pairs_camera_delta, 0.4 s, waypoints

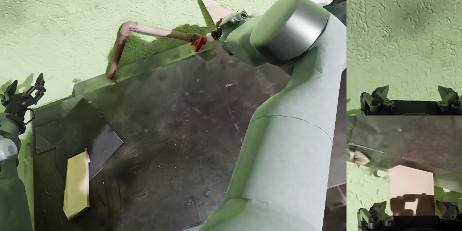R 199 -338 994, 9 -44 89, -82 48 32, 88. L -445 -116 839, -7 -76 64, 96 -22 -16, 89. Camera 854, -22 -39 -89

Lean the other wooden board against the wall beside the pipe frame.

R: position x=-2 y=+11 z=-26 rotation rx=+0.0 ry=+0.0 rz=-0.1 grip=+1 | L: position x=+53 y=+2 z=+20 rotation rx=-3.6 ry=+7.8 rz=-8.1
